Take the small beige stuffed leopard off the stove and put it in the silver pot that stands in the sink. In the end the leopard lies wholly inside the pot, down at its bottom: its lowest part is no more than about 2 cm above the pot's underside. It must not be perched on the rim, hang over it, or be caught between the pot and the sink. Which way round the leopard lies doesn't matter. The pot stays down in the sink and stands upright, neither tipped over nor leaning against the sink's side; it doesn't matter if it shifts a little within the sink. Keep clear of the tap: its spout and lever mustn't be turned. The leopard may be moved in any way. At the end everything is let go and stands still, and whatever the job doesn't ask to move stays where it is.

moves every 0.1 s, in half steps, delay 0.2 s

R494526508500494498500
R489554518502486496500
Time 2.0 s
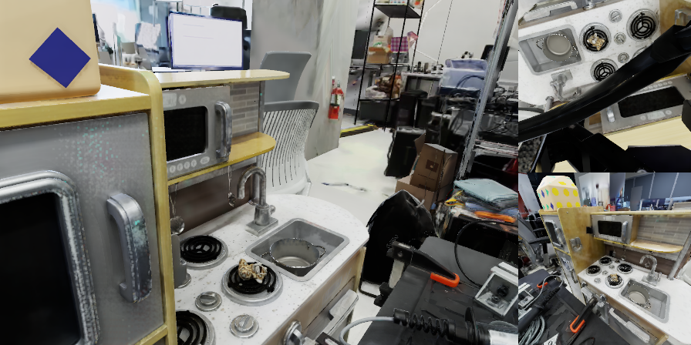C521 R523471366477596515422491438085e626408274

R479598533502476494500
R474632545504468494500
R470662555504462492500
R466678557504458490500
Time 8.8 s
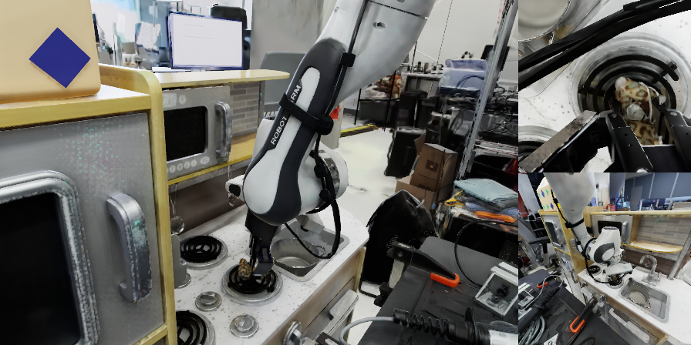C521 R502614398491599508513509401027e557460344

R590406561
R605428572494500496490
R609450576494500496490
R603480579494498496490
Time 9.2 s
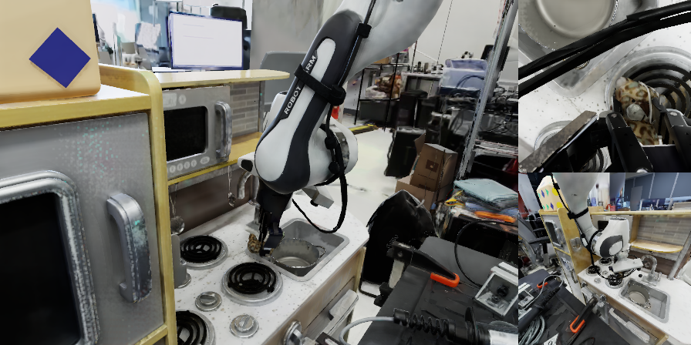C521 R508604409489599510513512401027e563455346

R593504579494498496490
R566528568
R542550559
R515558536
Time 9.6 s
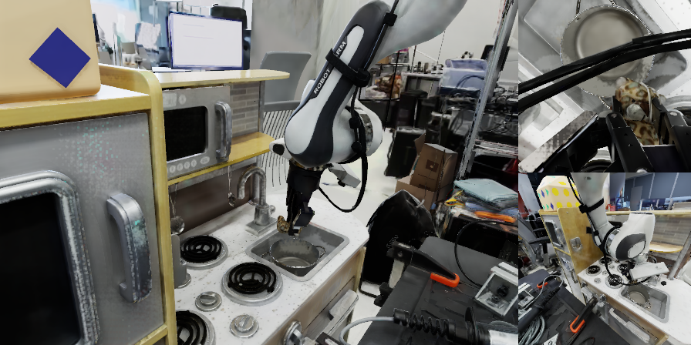C521 R526601424491599510513511401027e574454353

R497556518
R488538504
R486520500
R490506502
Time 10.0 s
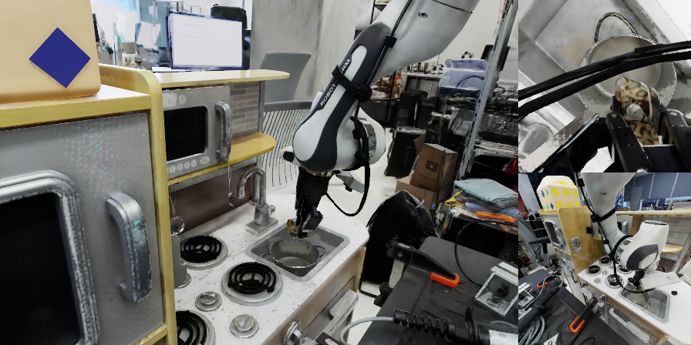C521 R529609429491599509513510401027e576459357

R496498502
hold
hold
R500500496
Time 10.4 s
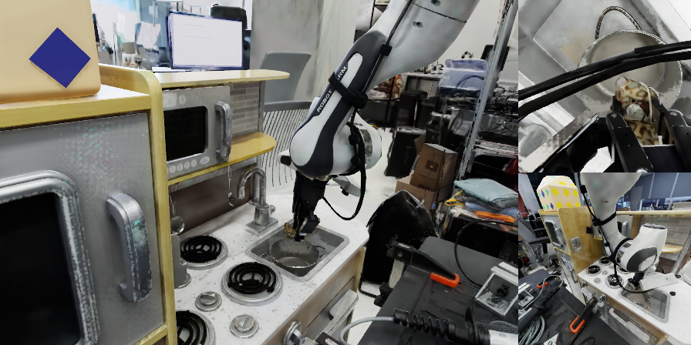C521 R528609429490599509513510401027e576462357

hold
hold
hold
hold
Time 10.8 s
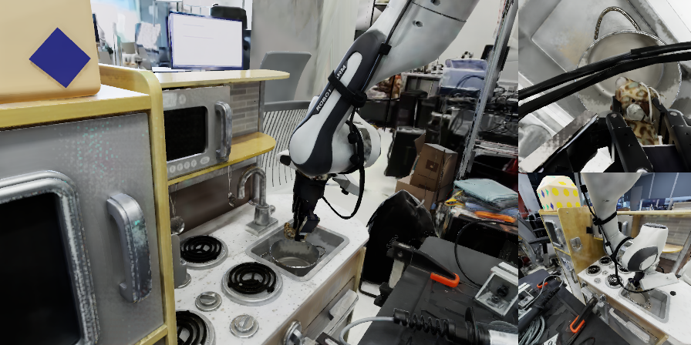C521 R528609429491599508513509401027e576462357

hold
hold
hold
hold
hold
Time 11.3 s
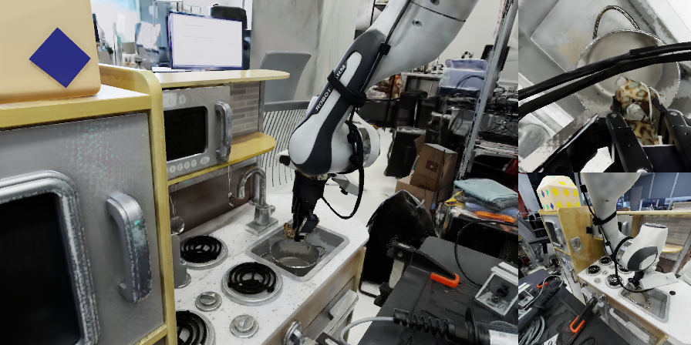C521 R528609429491599507514508401027e576462358

hold
R500522502
R500542504
R496576508
R492600512
R491608516
R487604518
R487584520506500502490
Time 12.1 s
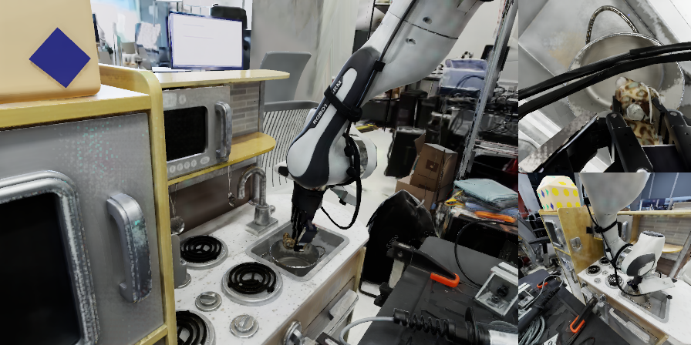C521 R528620428492600505514506401027e575470359

R487566522506500502490
R489544522508500502490
R491528522508502502490
R495514520506502502490
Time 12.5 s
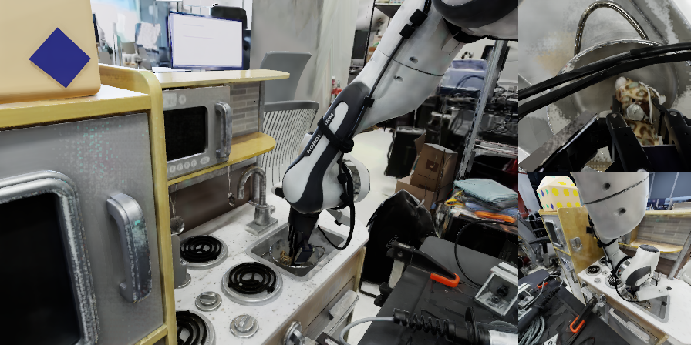C521 R527630428492600505514506401027e573480360

R497508516506502502490
R498504514506502502517
R500506510504502502517
R500506508504502502517
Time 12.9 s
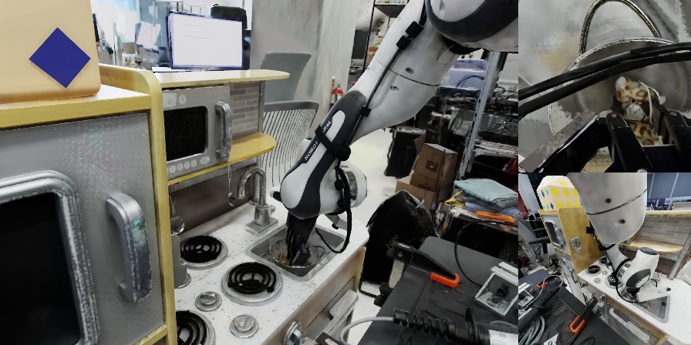C521 R526632430492599506514507401027e573483361

R500506508504502502509
R500504508
R500504508
R500504508
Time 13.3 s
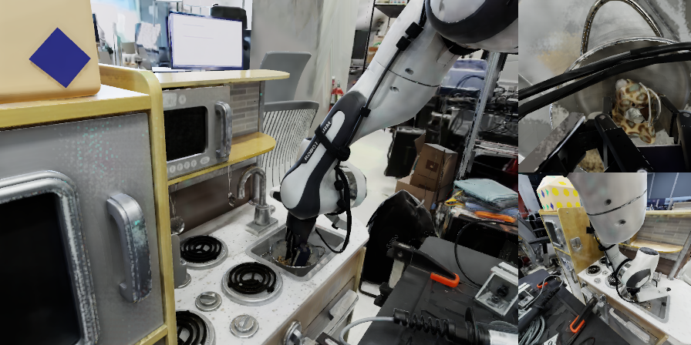C521 R526633430491599506514507401044e573484361

R502504506
R502502504
hold
hold
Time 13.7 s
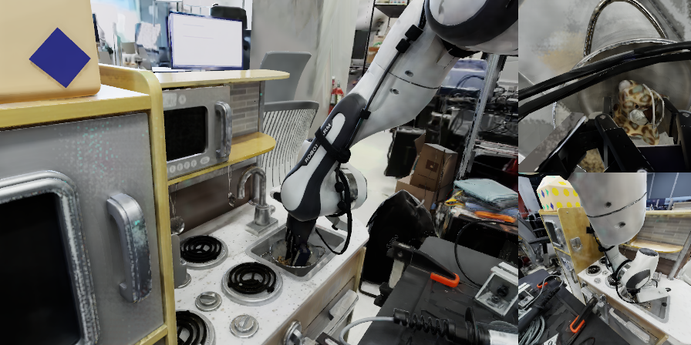C521 R526633431491599507514509401044e573484361

hold
R502480498
R504462496
R508422490
R515384483
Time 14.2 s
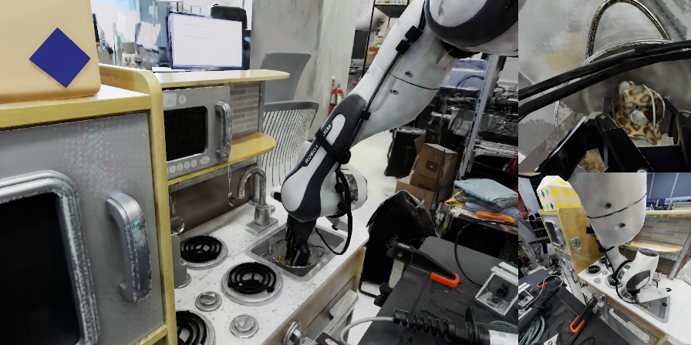C521 R526633431491599508513509401044e573484361

R525344471
R537318457
R544320444494498496540
R548332432492498496540
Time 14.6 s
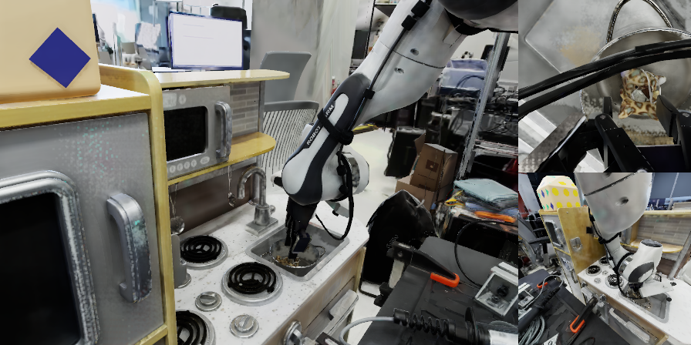C521 R525621434490599511512512402044e574475360

R546366428490498496539
R542398429490498496530
R532436437490498496521
R524462445492498496512
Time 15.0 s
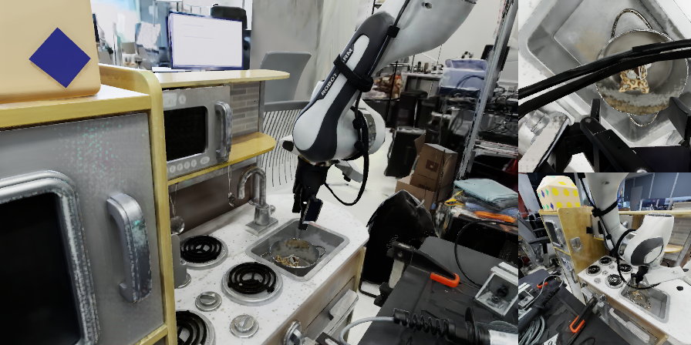C521 R529600433490599512512513402068e578456356

R516478453492498498500
R511486462492498498500
R509486468494498498500
R507484472
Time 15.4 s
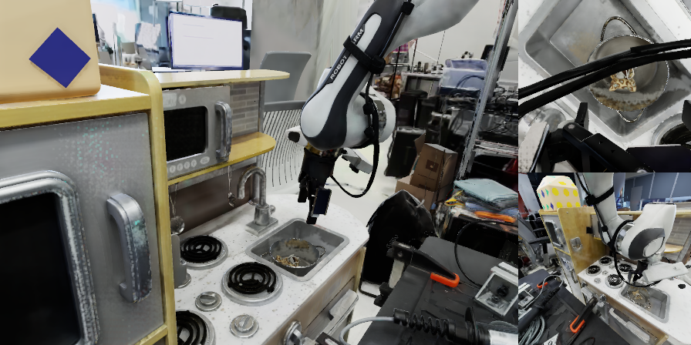C521 R532595429491599510512512401085e579449353

R507482476
R505484482
R504490490
R502496496
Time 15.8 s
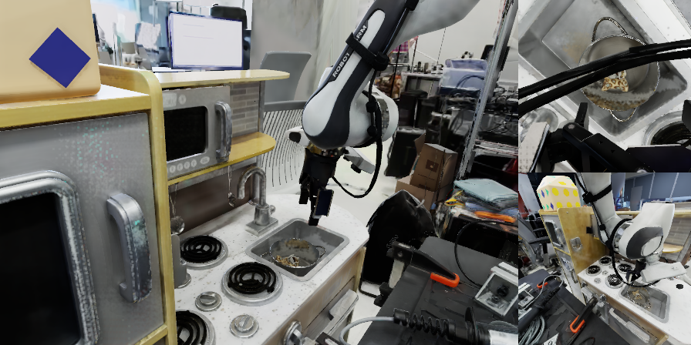C521 R532594426491599509513510401085e580448353

hold
R498506502
R498506504
R498506504
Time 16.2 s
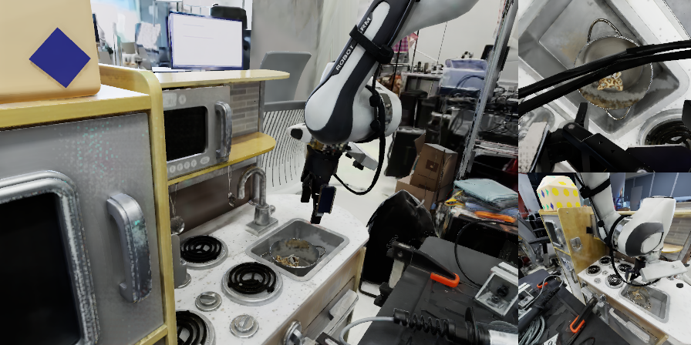C521 R533593425491599508513509401085e581446352

R498506504
R498506504
R498506504
R498504504
R498504504
R498504506
R498504506
R498504506
R496502506
R496502506
R498502506
R498500504
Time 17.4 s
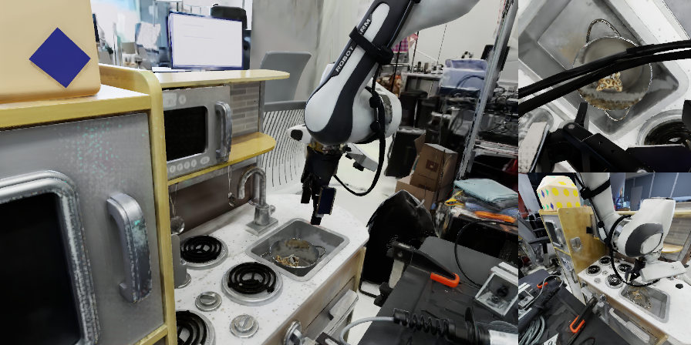C521 R533593425491599508513509401085e581446352

hold
hold
hold
hold
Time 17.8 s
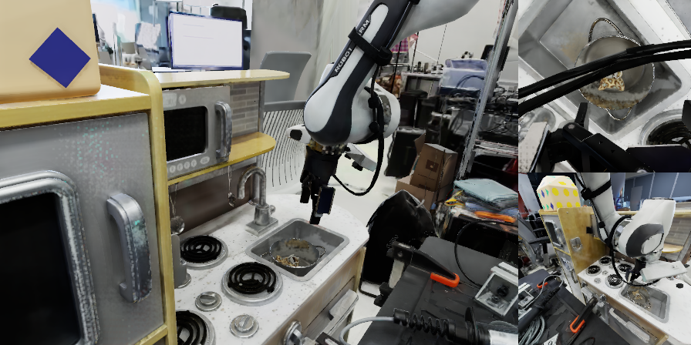C521 R533593425491599508513509401085e581446352

done
